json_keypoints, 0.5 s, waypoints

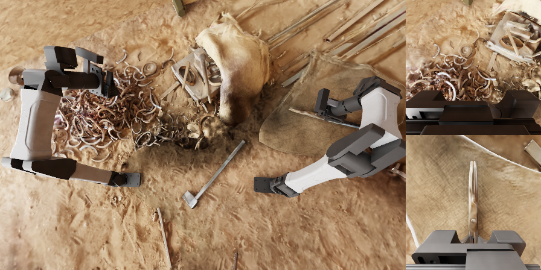R 318 -620 27, 3 19 -98, 96 -29 -3, 19. L 393 332 203, 43 -20 -88, -42 -91 1, 50. Camera 119 -126 794, 15 11 -98, 2 -99 -11
{"right": {"points": [314.6, -642.8, 145.1, 298.8, -614.2, 27.9, 336.4, -625.5, 26.7]}, "left": {"points": [341.0, 357.0, 308.7, 378.3, 300.5, 203.5, 407.6, 364.4, 203.1]}}

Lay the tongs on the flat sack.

{"right": {"points": [314.3, -646.0, 141.2, 307.7, -621.5, 23.5, 326.9, -627.1, 22.9]}, "left": {"points": [341.9, 356.5, 308.7, 378.3, 300.5, 203.0, 407.8, 364.2, 202.7]}}
